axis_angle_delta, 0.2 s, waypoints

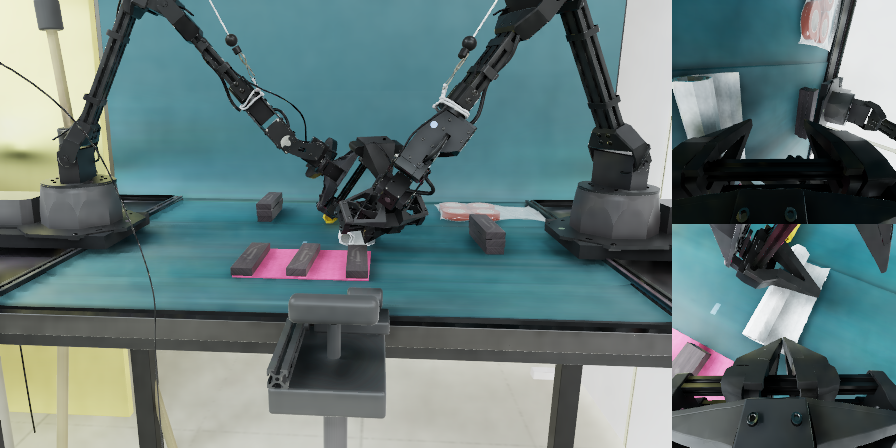R 4 -50 15, 65 32 -69, 45 -89 0, 0. L 89 -73 59, 14 -82 -56, 9 -55 83, 66. Camera -936 -62 265, 97 7 -23, 7 -100 0

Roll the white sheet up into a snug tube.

right position: 0.1 -0.2 -0.7; rotation: -0.64 0.51 -0.57 1.3
left position: -0.2 -0.5 1.6; rotation: 0.88 -0.20 -0.43 1.3; gripper: 6.7
